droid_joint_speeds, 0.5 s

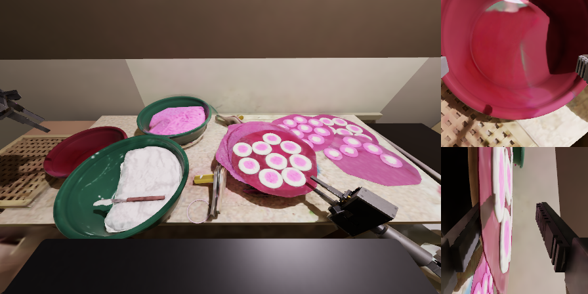R joints 57 -27 -84 -119 3 -20 -40, 407 -319 94, 78 63 -2, 1 1 100, 36. L joints -166 -45 104 -66 -57 124 38, 551 624 244, 26 -22 -94, -65 -76 0, 92. Torso joints 519. Base. Head 0 45. Camera 143 -1 537, 70 0 -71, 0 -100 0

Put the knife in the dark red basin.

[-0.55, -0.04, 0.43, 0.01, 0.09, -0.27, -0.12, 0.16, 0.00, 0.00, 0.00, 0.00, 0.00, 0.00, 0.00, 0.00, 0.000, 0.000, 0.000, 0.000, 0.00, 0.00]
